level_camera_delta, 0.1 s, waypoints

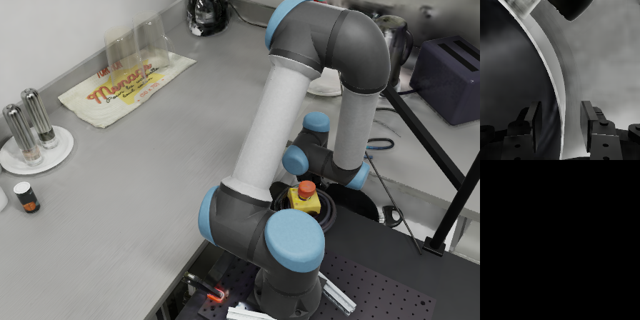R 228 1073 925, 4 100 -5, -65 6 76, 30. Camera 981, 0 71 71, 100 0 0

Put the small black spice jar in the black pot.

R500479500501500500501
